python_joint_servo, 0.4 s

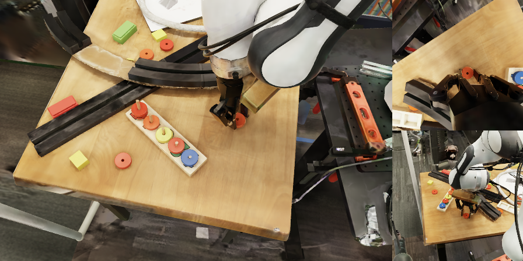R joints 3 15 2 -141 17 147 34, 431 65 15, -17 17 -97, 69 72 0, 37. Camera 525 410 634, 1 -45 -89, -100 -1 0
arm.servo_j([0.051, 0.268, 0.043, -2.465, 0.297, 2.568, 0.592])
arm.gripper.move(0.037)

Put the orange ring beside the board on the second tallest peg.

arm.servo_j([0.061, 0.218, 0.032, -2.460, 0.266, 2.516, 0.627])
arm.gripper.move(0.000)
